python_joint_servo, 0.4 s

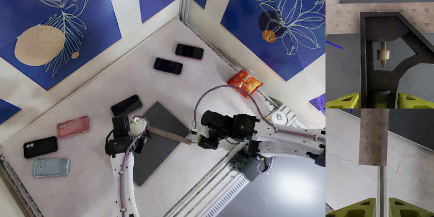R joints 30 63 41 -45 -17 6, 186 -146 103, 18 44 -88, 49 -82 -31, 7. L joints -31 117 98 -57 11 29, 369 48 97, 9 -27 -96, -87 -49 6, 28. Camera 195 58 999, 22 -20 -96, -66 -75 0
right.servo_j([0.517, 1.092, 0.710, -0.785, -0.290, 0.100])
right.gripper.move(0.007)
left.servo_j([-0.538, 2.050, 1.716, -1.003, 0.189, 0.513])
left.gripper.move(0.028)

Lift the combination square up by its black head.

right.servo_j([0.517, 1.096, 0.710, -0.785, -0.290, 0.100])
right.gripper.move(0.000)
left.servo_j([-0.546, 1.964, 1.704, -0.933, 0.197, 0.486])
left.gripper.move(0.000)
